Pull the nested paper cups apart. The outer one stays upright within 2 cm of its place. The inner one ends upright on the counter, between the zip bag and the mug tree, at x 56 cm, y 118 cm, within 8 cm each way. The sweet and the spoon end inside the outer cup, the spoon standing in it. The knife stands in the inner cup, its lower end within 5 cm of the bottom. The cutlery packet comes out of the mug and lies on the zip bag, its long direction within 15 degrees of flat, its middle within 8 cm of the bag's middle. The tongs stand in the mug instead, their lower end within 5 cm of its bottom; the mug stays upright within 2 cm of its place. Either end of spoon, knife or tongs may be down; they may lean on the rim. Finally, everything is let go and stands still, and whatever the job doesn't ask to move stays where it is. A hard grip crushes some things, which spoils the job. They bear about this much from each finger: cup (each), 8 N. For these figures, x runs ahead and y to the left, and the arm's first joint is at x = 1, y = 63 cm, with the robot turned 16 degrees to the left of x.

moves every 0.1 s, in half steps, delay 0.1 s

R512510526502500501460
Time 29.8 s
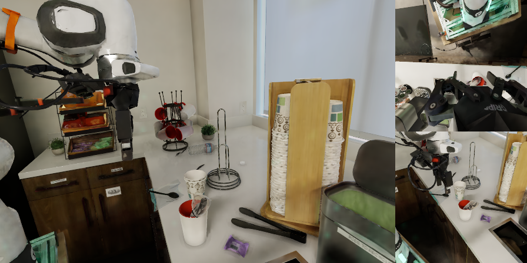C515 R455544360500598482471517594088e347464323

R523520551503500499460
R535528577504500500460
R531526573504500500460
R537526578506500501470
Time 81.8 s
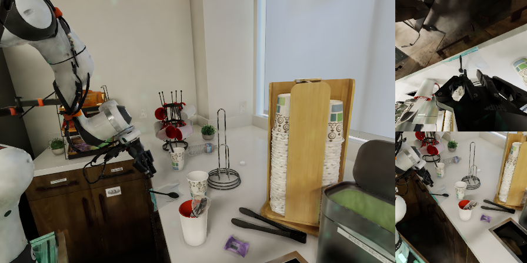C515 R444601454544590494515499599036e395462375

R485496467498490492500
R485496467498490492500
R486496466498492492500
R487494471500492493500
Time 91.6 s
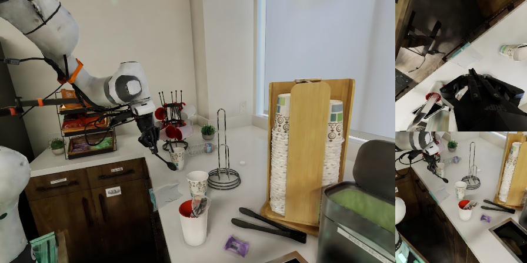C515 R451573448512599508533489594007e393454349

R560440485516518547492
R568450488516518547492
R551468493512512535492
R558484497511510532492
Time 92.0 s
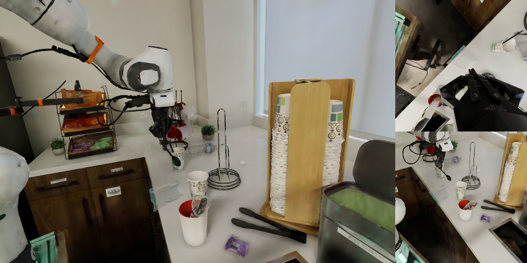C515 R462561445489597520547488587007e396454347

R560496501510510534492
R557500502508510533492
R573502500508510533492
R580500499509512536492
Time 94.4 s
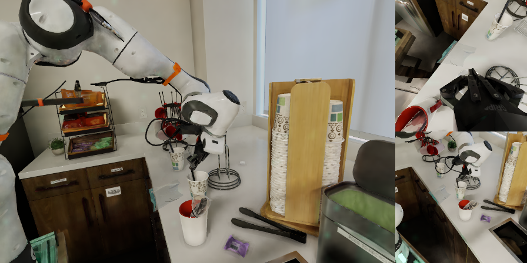C515 R487590442459583537564497577007e420472376

R497504510
R498500508
R498498508
R497498510
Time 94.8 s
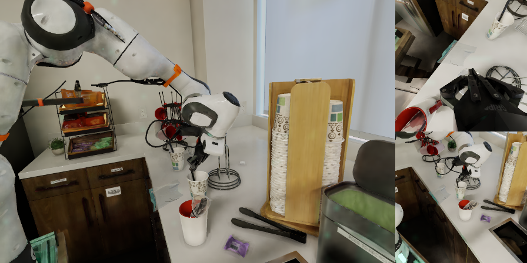C515 R487591442459583537564497577007e421472377

R498498508
R497498505
hold
hold
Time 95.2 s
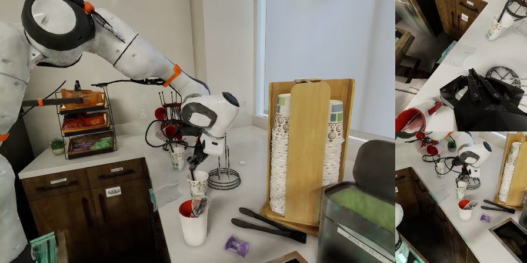C515 R487591443459583538564497577007e421472377

hold
hold
R500498500500500500517
R500498500500500500517
R500498500500500500516
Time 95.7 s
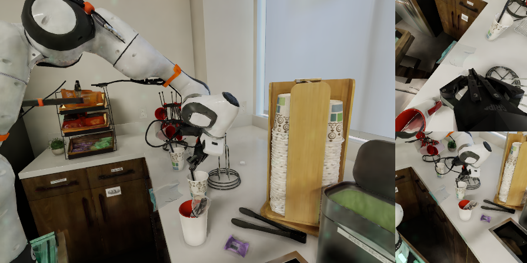C515 R487591443459583538564497577012e421472377

R500498500500500500508
hold
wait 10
R514462485
R530424469
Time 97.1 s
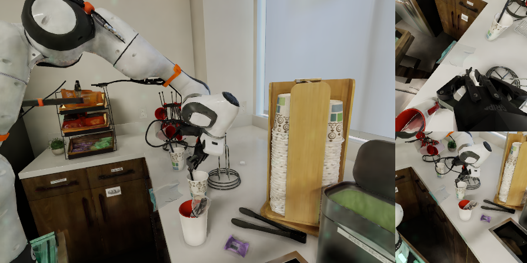C515 R487591443459583538564497577024e421472376

R540420445499500502540
R541428420496498502540
R537450412493498503540
R532476409493496503534
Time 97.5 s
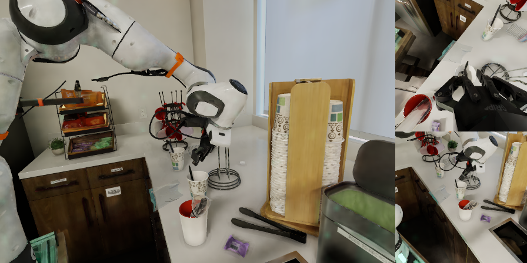C515 R493582438461583540564494576036e421470373

R529492410493494503525
R527502409492492502516
R529508405492492502507
R532512405492492502500
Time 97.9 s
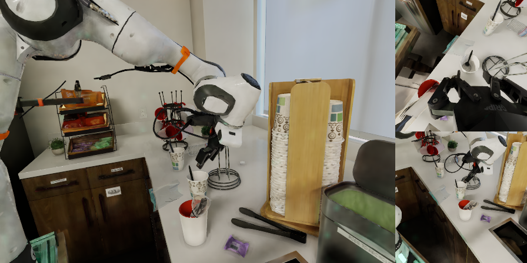C515 R500578424461583539565495576070e423469368

R533514408492492502500
R534524409492492502500
R536534410492490502500
R537540412491490504500
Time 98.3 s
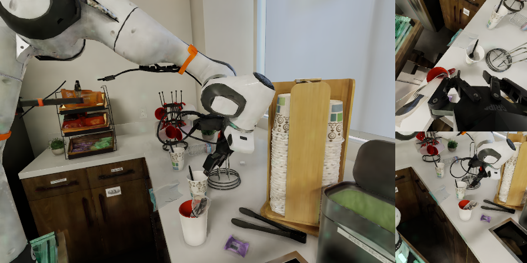C515 R506579411462584538564494576070e425469366

R536548414491490504500
R537552415491490504500
R536554417491490504500
R534558417491490504500
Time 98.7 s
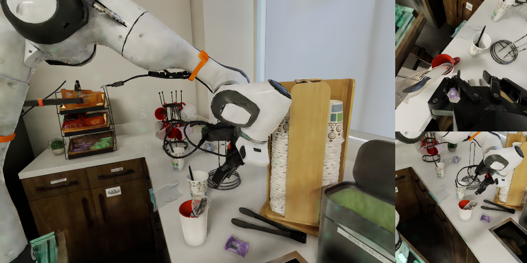C515 R512585399462585536563495577070e431472365

R534560417491490504500
R532560421491490504500
R533564422491492504500
R532564424491492504500
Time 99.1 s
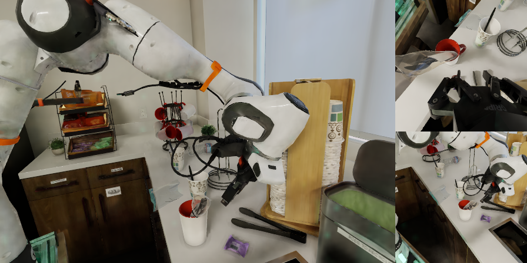C515 R517593388462586535562496578070e437477364

R532562428492490502500
R523548446493492503500
R521544454493492503500
R517538464493492503500
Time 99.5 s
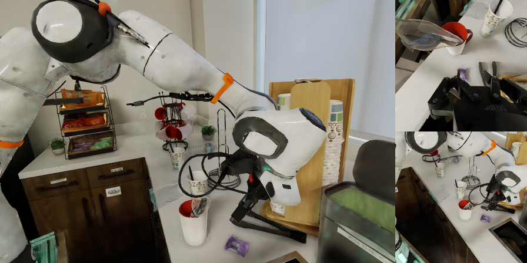C515 R521600378462587533561497579070e442482364

R517534468493492503500
R513532471495492504500
R512528472495494504500
R508524475495494504500
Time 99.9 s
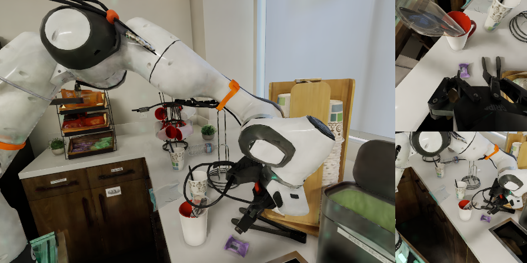C515 R523604374462587531561498579070e445485363

R507522476496494502500
R505520480496494502500
R505520480496494502500
R506520483496494502500
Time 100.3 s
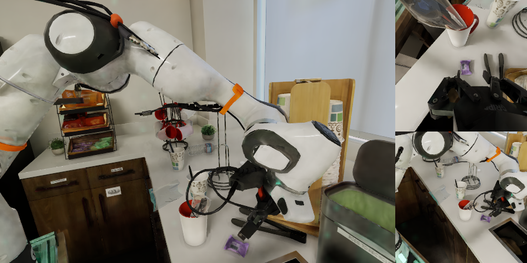C515 R525607371462587531560498580070e447487363

R504518486496494502500
R502514489496494502500
R502512492496494502500
R501510494496494502500
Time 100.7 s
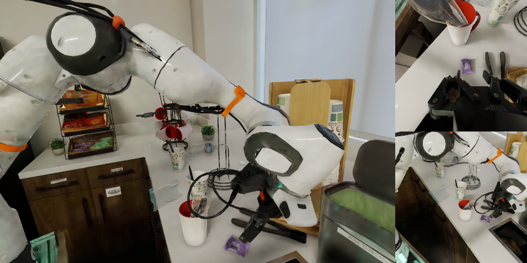C515 R525608370462587531560498580070e447488362

R500510493495494504500
R500510493495494504500
R497508493497496505500
R496506495
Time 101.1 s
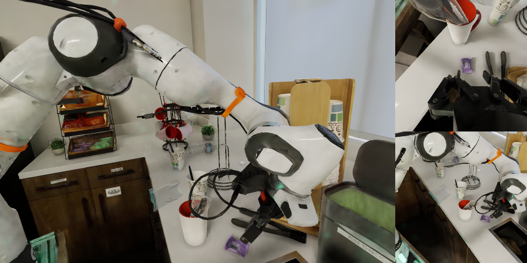C515 R526608370462588529559499581070e448489363

R498500496
hold
R500496500
R499496502
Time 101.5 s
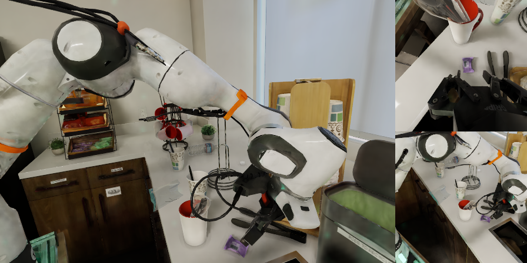C515 R526609369460587528558500581070e449490363

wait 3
R491524504
R485548505
R484564507
R488572504
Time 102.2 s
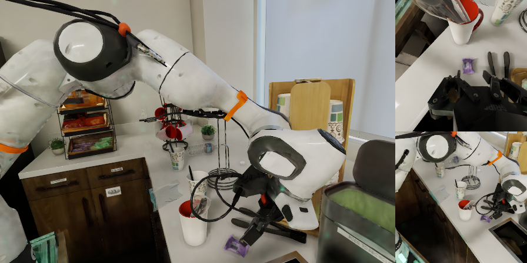C515 R524611370458586528558501582070e450491363

R495568504
R500558504501502494500
R504544505502502492500
R506534506503502490500
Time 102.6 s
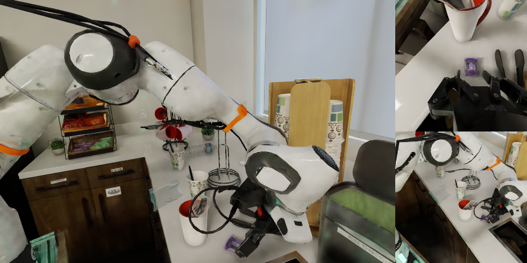C515 R522620370457586527557503582070e451495364

R509522505503504490500
R507514504504504493500
R507510504504504493500
R507508504504504493500
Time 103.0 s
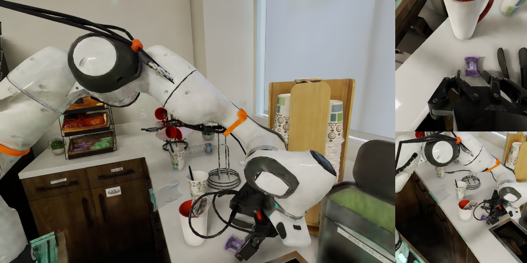C515 R522623370457586526557503582070e452496364

R507508504504504493500
R507508504504504493500
R503508502503502495460
R502506501502502497460
R499502502501500498460
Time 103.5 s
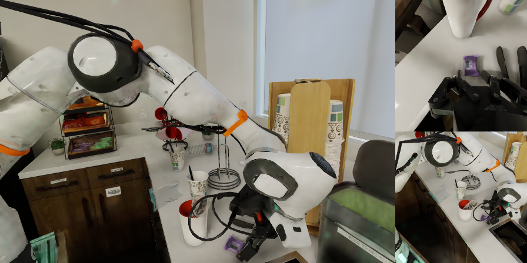C515 R523623371459587528558501581062e452496364

R497500501501500498460
R495502497498500499460
R494504499498500499460
R494504499498500499460
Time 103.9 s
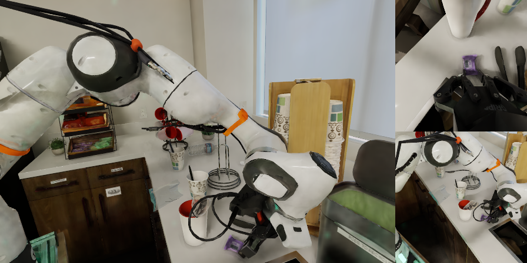C515 R524623371460587529558500581041e452496364

R494504499498500499460
R494504499
R494504499
R494504499
R494504499
R499480495
R502454492
R510414487
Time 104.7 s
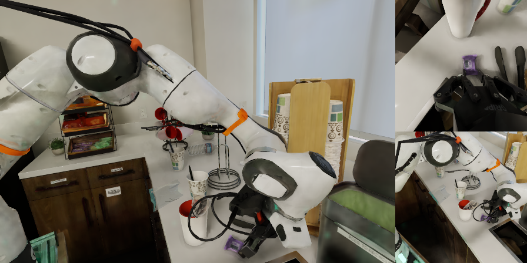C515 R524623371461587529559499581041e452495364

R515376483
R508388484
R500414488497500505490
R494450491496500507490
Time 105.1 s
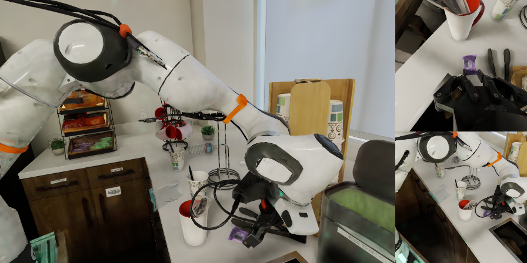C515 R527612370463588530558496581041e449491362

R488476493495500509490
R486486492495500509490
R486488492495500509490
R492488493496500507490
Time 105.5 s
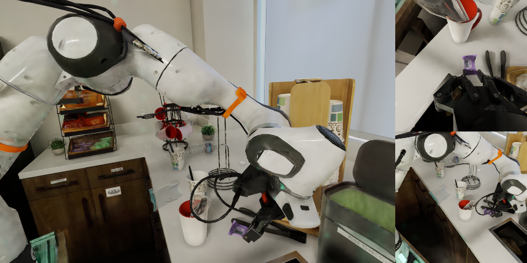C515 R526609369462588530558497581041e448489361

R498488496
R504488498
R505492499
R503496499
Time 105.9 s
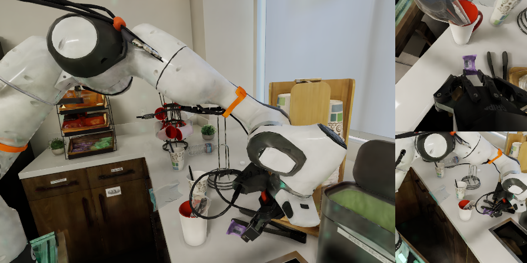C515 R525607369460587528558500581041e448489361

hold
hold
hold
R495480509505486491490
R490460520510474480490
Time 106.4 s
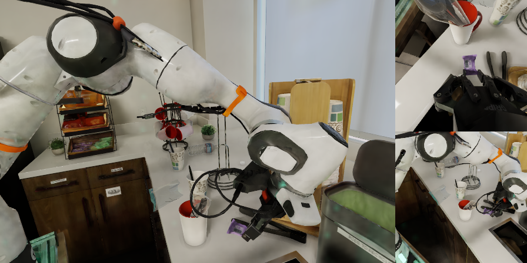C515 R526607369460587528558500581041e448488361

R487444529514464473490
R479434539515460467490
R474436543516458463490
R470440542517456461490
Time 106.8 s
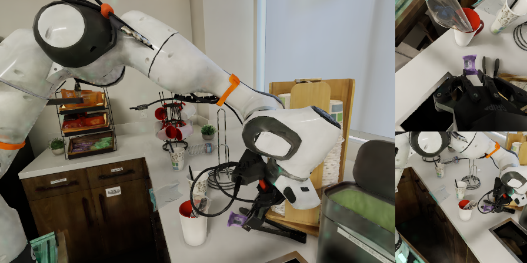C515 R526599372465589527544490589041e443483361

R465446542518456462490
R463452541518456462490
R463458541518456462490
R462460543517456461490
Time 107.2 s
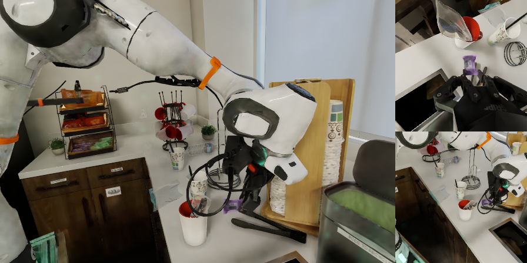C515 R524590378474592529522476595041e434473359

R463464545517456461490
R462466547517456461490
R463470550515456460490
R463472550515456460490
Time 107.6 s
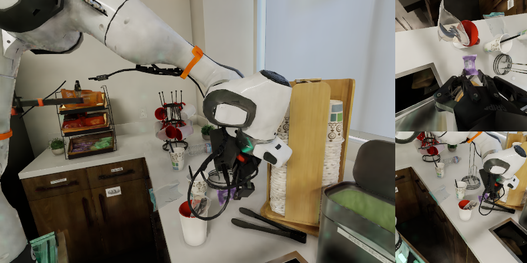C515 R520584385482593532497467594041e425466356

R462476552517456461490
R462478554517456461490
R463482557518458462490
R464486560518460462490
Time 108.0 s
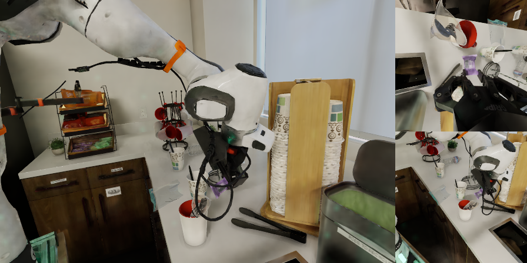C515 R516579393490593535470463588041e418462353

R463490562519460460490
R462494563519460460490
R462496563519460460490
R462498563518460462490
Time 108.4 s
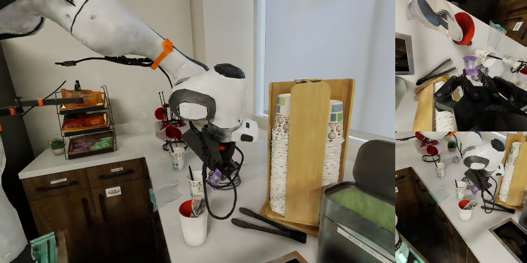C515 R511577403497591542446463575041e412459351

R463500564518460462490
R464500563518460462490
R464502563517460461490
R465502561517460461490
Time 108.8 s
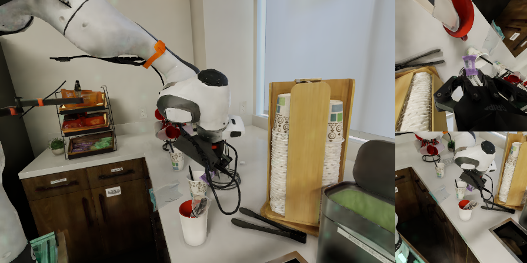C515 R505577414500586551426466558041e409458351

R465504561515462460490
R466504559515462460490
R468504557515462460490
R468504557515462460490
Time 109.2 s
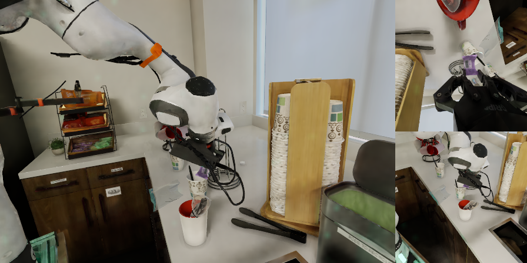C515 R501576423502582558412474540041e408458352

R469506556515462460490
R469508556515464460490
R476538544512470465490
R483566532508478472490
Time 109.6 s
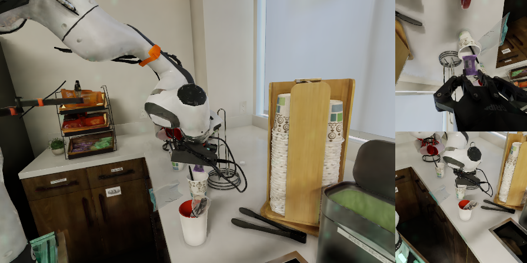C515 R494575435502574567402489515041e407458354

R491580518502484478490
R500588504498492485490
R507584500497498489490
R514572497496502491490
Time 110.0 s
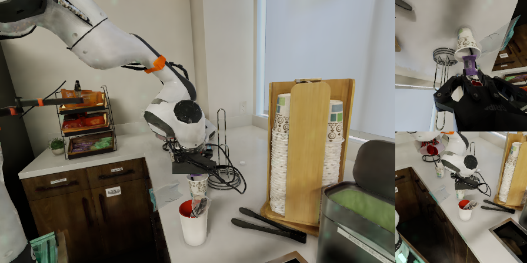C515 R491582439501571570400496506041e410459357

R518562497496504491490
R518552497496504491490
R518544497496504491490
R516540496495504492490
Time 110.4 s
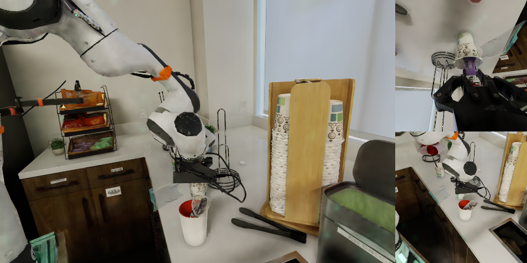C515 R491590439501571570400496505041e414462361

R516538496495504492490
R516538493495504492490
R516540493495504492490
R516536493495504492490
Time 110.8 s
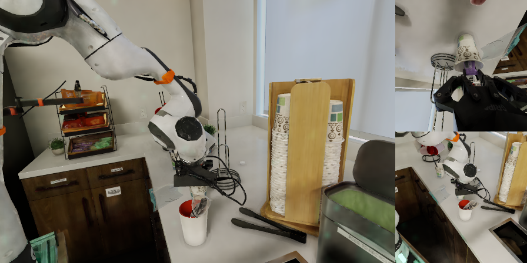C515 R491593439501571570400497504041e416463362

R516530493497504493490
R516524493497506493490
R516520493497506493490
R514518492497504493490
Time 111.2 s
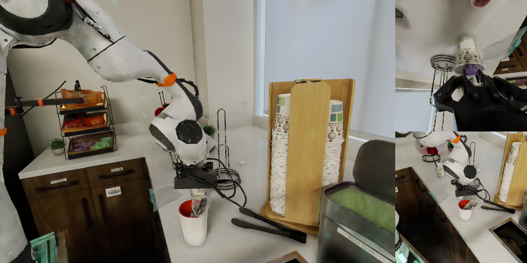C515 R491595439501571570400497504041e417464364

R514518492495504492490
R511516493496504495490
R508512495
R504508498
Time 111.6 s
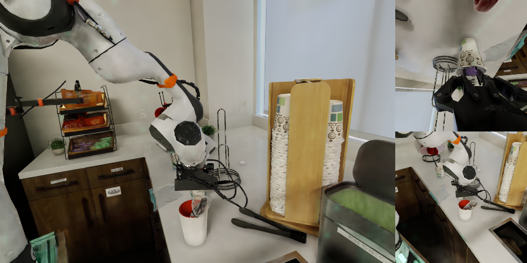C515 R492597439504572570400499506041e418464364

hold
hold
hold
hold
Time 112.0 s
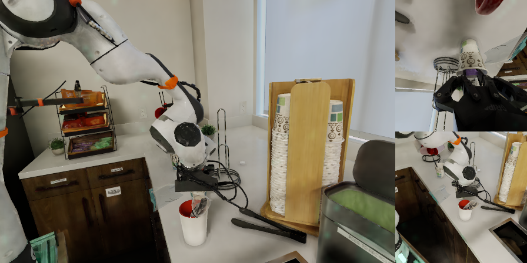C515 R493597438504572569400500507041e418465365

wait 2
R499492497
R500488496
R500488496
R499490495
R499490495
R497490493
R497490493
R497490493
R497492493
R497494493
R494496494
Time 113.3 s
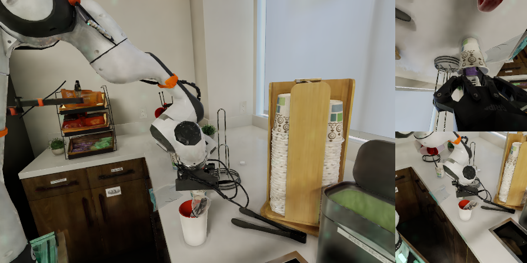C515 R493597439505572569400500507041e418465364

R492500493
R491500495
R495500497
hold
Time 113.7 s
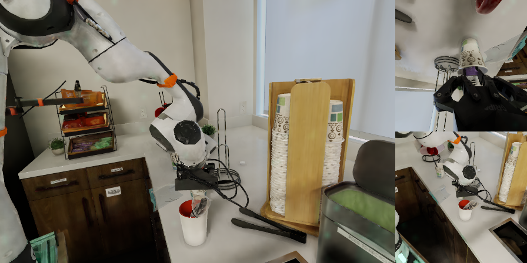C515 R493596438505572569400500507041e417464364

hold
hold
hold
R499500502500500500514
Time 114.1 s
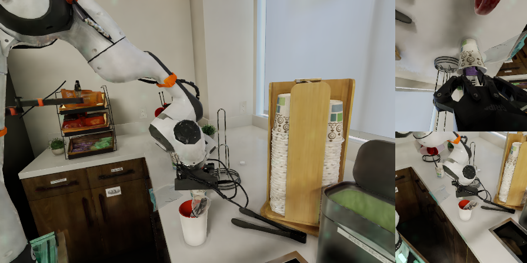C515 R493596438504572569400500507041e417464364

hold
hold
R499500502500500500496
R499500502500500500489
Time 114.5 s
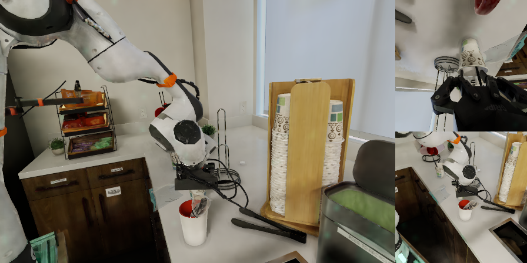C515 R493596438504572569400500507055e417464364

R499500502500500500489
hold
hold
hold
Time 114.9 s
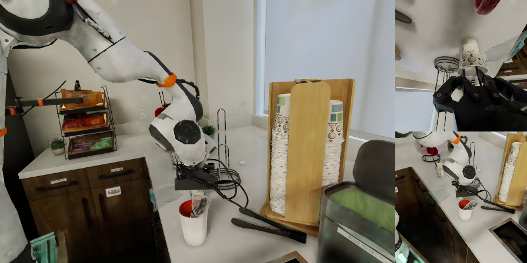C515 R493596438504572569400500507043e417464363

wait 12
R501454498
R501406498
R500382472490494494500
R496376444479488488500
R491410415469484481532
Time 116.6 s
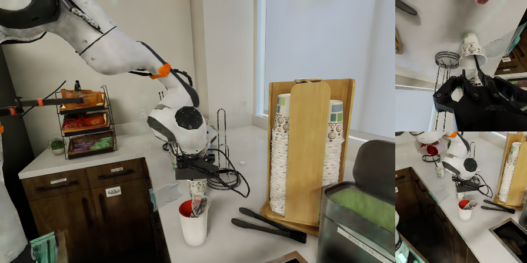C515 R494586437503574567400500504043e412461359

R487448398463484480532
R484480418472488485529
R486498415472488485520
R492504409467484485511
